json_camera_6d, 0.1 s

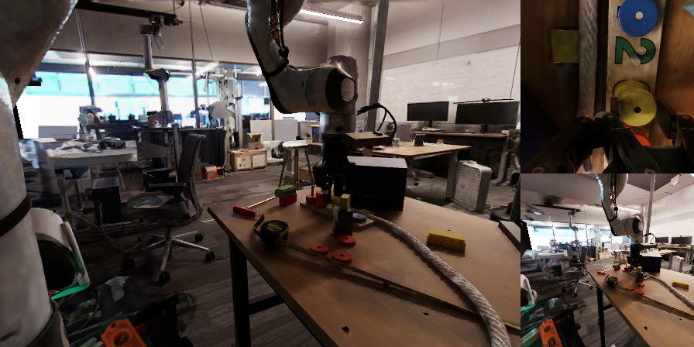R 196 63 705, 1 98 21, -84 12 -53, 35. Camera 269, -2 -98 -22
{"arm": {"position": [0.196, 0.063, 0.705], "rotation": [0.545, 0.169, -0.821, -0.839, 0.122, -0.531], "gripper": 0.035}}

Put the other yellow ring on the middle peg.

{"arm": {"position": [0.197, 0.063, 0.708], "rotation": [0.544, 0.171, -0.821, -0.839, 0.132, -0.528], "gripper": 0.000}}
